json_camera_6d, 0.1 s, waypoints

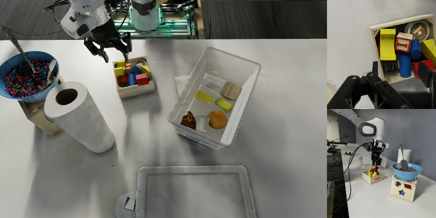R -157 -169 702, 12 44 89, 99 -7 -10, 63. Camera 670, -1 -48 -88
{"arm": {"position": [-0.157, -0.169, 0.702], "rotation": [-0.018, -0.894, 0.448, 0.993, -0.070, -0.099], "gripper": 0.063}}

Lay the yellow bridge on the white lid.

{"arm": {"position": [-0.168, -0.165, 0.703], "rotation": [-0.025, -0.878, 0.479, 0.993, -0.077, -0.089], "gripper": 0.064}}
